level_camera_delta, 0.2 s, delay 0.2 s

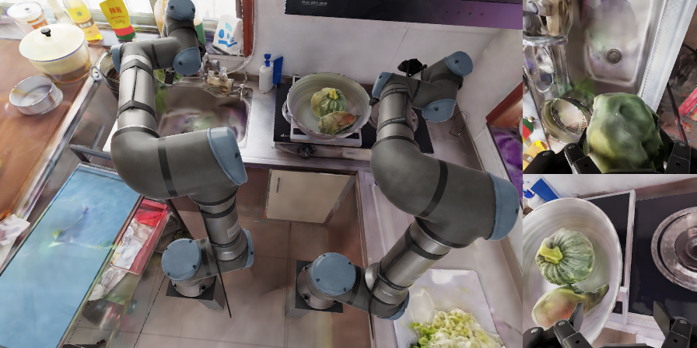R 467 775 772, -32 88 35, 95 32 4, 87. L -320 695 836, -38 89 24, 3 28 -96, 80. Camera 1055, 2 86 51, 100 -2 0

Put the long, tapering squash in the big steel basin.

R500500500500500500501 L665515522490573512460
